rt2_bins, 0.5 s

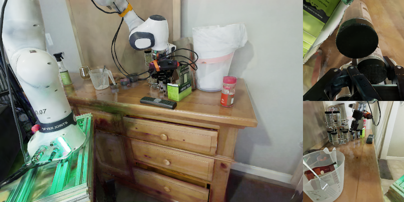R 520 176 70, 13 33 -93, -93 37 0, 44. Camera 214 -590 360, 25 86 -45, 94 -33 -10

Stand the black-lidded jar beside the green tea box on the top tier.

0 119 124 165 128 128 128 244
